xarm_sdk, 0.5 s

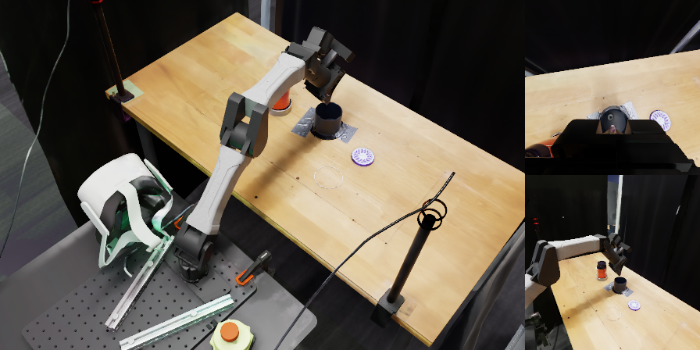R 579 116 114, 64 -8 -76, -12 -99 1, 9. Camera -297 -553 1137, 43 45 -78, 73 -69 0
arm.set_servo_cartesian([579.5, 115.6, 114.0, 179.6, -40.3, -6.9])
arm.set_gripper_position(100)

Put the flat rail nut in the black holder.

arm.set_servo_cartesian([585.4, 110.9, 97.4, 179.0, -39.3, -6.6])
arm.set_gripper_position(0)
